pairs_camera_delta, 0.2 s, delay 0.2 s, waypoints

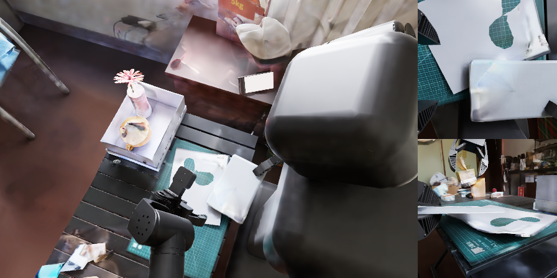R 170 117 1068, -84 55 1, 19 28 94, 8. L -46 231 964, 39 23 89, 79 42 -45, 73. Camera 1102, 0 -40 -92

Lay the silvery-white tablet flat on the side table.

R: position x=-1 y=-8 z=-13 rotation rx=-0.7 ry=-0.6 rz=+0.5 grip=-8 | L: position x=-2 y=-1 z=+0 rotation rx=+0.1 ry=-0.2 rz=+0.0 grip=-1
